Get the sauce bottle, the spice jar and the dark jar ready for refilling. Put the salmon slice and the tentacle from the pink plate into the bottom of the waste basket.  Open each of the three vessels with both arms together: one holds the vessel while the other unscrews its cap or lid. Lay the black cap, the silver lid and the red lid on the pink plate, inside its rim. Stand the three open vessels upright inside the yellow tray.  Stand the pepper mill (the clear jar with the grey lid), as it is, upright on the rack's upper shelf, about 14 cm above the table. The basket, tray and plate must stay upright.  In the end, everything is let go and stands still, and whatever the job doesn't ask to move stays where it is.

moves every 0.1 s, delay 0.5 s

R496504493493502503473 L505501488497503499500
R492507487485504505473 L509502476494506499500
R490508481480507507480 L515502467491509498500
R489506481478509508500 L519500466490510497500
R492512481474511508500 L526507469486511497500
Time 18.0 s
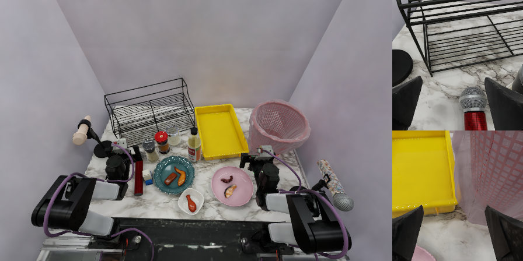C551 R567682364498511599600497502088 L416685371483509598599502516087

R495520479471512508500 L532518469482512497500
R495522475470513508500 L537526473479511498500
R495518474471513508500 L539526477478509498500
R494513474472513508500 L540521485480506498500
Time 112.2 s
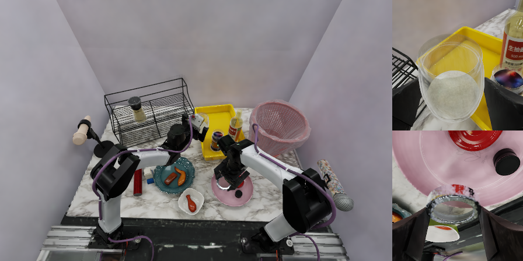C551 R533695330499600503566503425068 L507664396558498582580519444082

R499511506501503501490 L526518531489503496490
R499503506 L526521530489504497490
R500501505 L526525529490504497490
R501501503 L525531528491505498490
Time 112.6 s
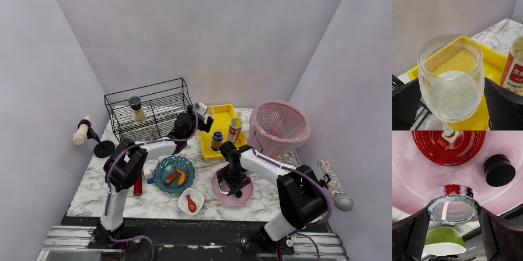C551 R535704329500600498554498416068 L514663408559498581580510441082

R502501501498502499490 L524536527492506499490
R502501501 L522544523493507501490
L519548520495508503490
R500499501 L514553513496508504490
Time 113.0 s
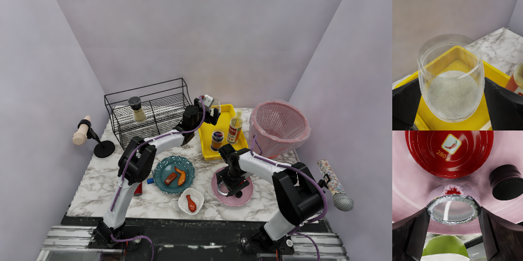C551 R535708329499600499553500415068 L523663418560499580580502440082

R499497502 L510553508497508505490
R499497502 L505541503498506505490
R499497502 L503533501499505504490
L502524501501504503490
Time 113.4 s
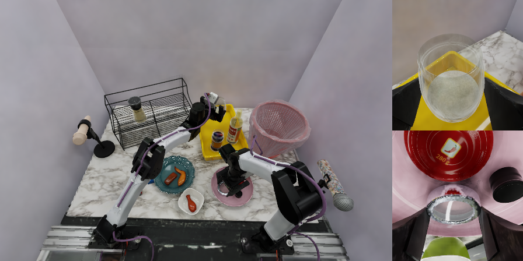C551 R535708330500600498552499415068 L531669427563499577577498437082

L502518501503503502490
L501515502503503501490
L500515502503503501490
L499512502503502500490
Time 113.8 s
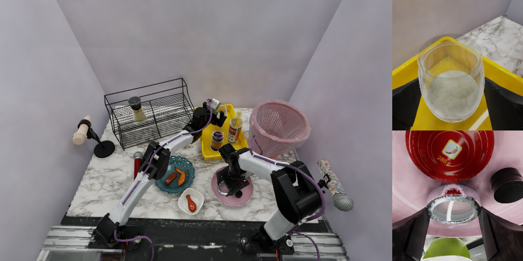C551 R535708330499600499552499414068 L534684430567503574574498433082

L500509502504502500490
L500506502504502500490
L500507502504502500490
L499509502504502500490
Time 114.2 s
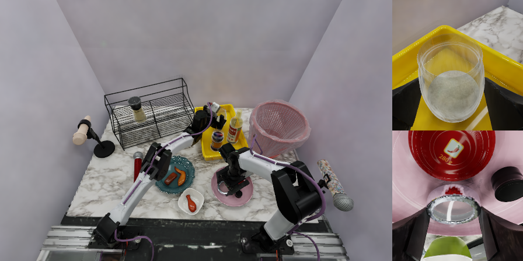C551 R535708330500600499552499414068 L535691430568506573573498432082

L499507502504502500490
L499504502503502500490
L499501502503502500490
L499499502503502500490
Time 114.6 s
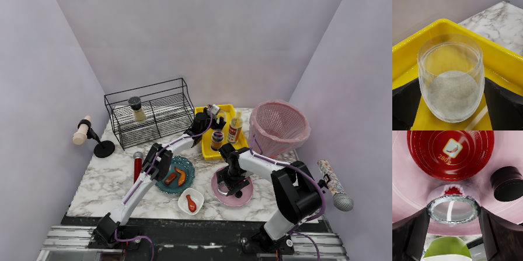C551 R535708330500600498552499414068 L535694430568506573573498432082

L500499502503502500490
L499499502503502500490
L499500501503502500490
hold
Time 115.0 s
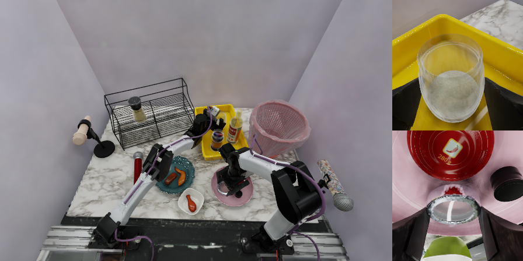C551 R535708330500600498552499414068 L535696430568506573573498432082

hold
L500504499
L501506499
L500506499
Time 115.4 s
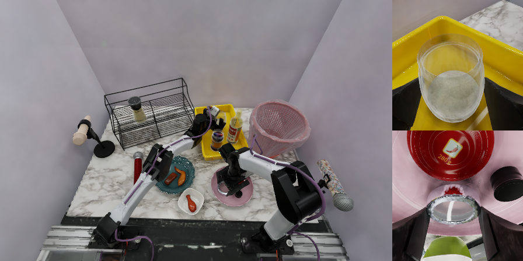C551 R535708330500600498552499414068 L535696430569504572573499431082

L500505499
L499503500
L500503500
L500503500
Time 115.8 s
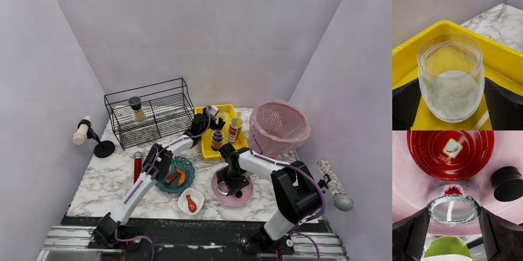C551 R535708330500600498552499414068 L534695431569502572572500431082

R500500500500500500514 L500503500499499501514
R500500500500500500512 L500502500499499501506
R500500500500500500511 L500502500499499501506
L499504500
L499508499497500502500
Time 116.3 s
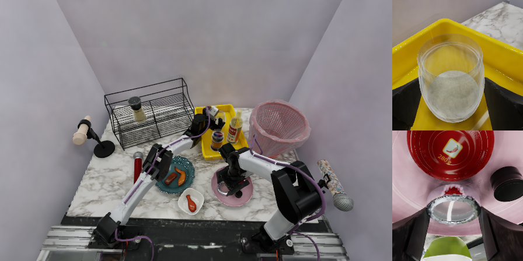C551 R535708330500600498552499414068 L534695431569502572572500431082

L499508499497500502500
L500508498497500502500
L499508499497500502500
L499508499497500502500
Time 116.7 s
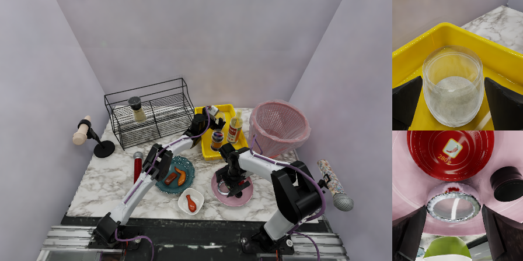C551 R535708330500600498552499414079 L534694431569500572572501431086

R500490500 L498496497
R500480500 L496484495
R500468500 L497464496500499500500
R501459499 L498445498501498500500
R502459496 L500428502503497498500
R503463494 L501422503504496498500
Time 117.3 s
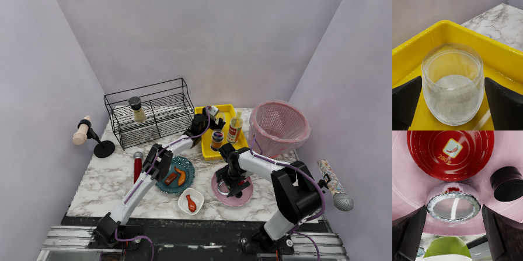C551 R535708330500600498552499414079 L534695431569502572572500431086

R504474491 L503430502504497498500
R504485491 L501437498502496499500
R504491492 L500445493500496500500
R502492495 L500457492499497500500
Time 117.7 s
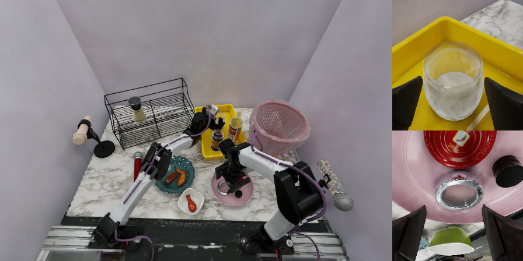C551 R534701332500600499552499414079 L533693430569506572572500431086

R501492497 L497457487498497501500
R501492498 L495457485498497502500
R500492498 L493459483497496502500
R500493499 L492467482496496503500
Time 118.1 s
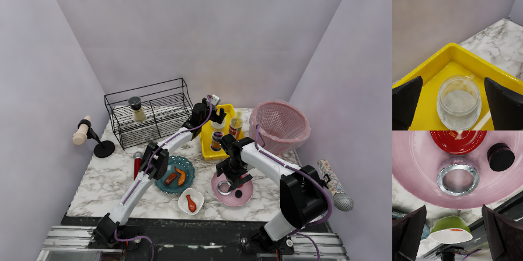C551 R534695332500600498552498414079 L533678432566504575575501434086

R500495499 L493481483495497503500
R500498500 L494494484494498504500
L495502485493498504500
L495503486493498504500
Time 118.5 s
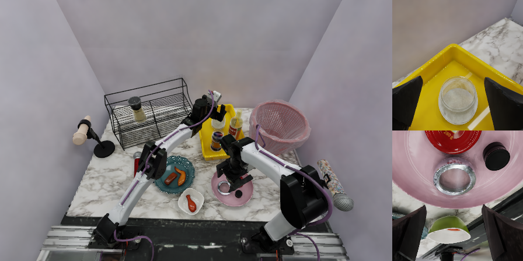C551 R535694331500600497552497414079 L532671430564509577577501436086

L495498485494498503500
L496491485495499502500
L497487487
L499484490
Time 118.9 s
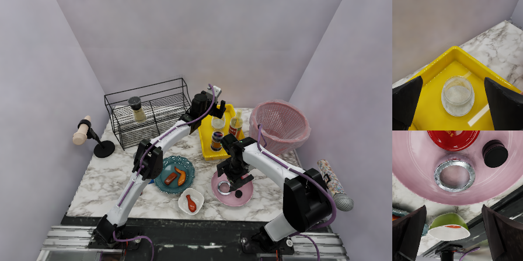C551 R535692330500600498552499414079 L529664427561513578579501438086

L500487492
L501490493
L501492493
L501491493
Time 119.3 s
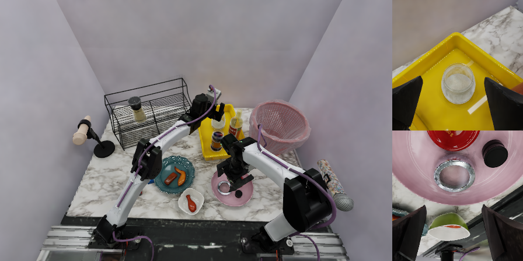C551 R535692330500600498552499414079 L528668425559521578580501440086

L501490494
L502489496
L502491498
L501498500
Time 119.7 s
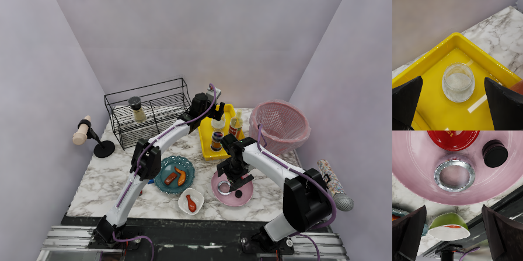C551 R535692330500600498552499414079 L527667424559522578580501440086

L500502501
L500504501
L499504501
L500504501
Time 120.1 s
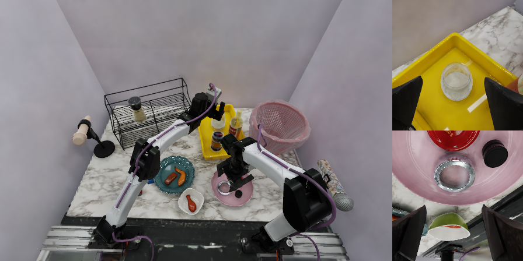C551 R535692330500600498552499414079 L527664423559521578580501439086

L500503501
hold
L500502501
hold
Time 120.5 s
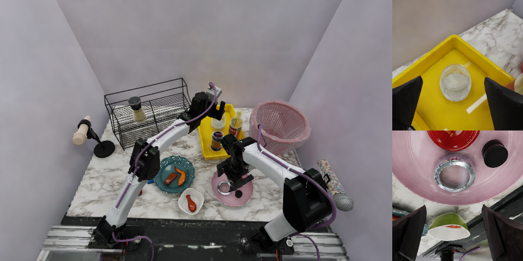C551 R535692330500600498552499414079 L528663422559521578580500440086

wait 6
L500502501
L499502501
L500502501
L500502501
L499502501
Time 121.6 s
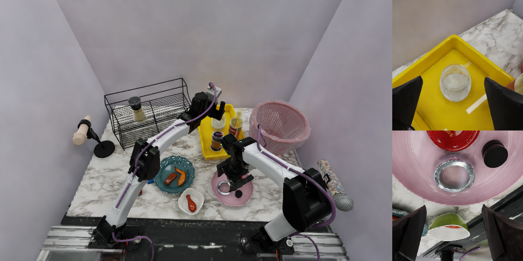C551 R535693330500600498552498414079 L528664422559521578580500440086

done
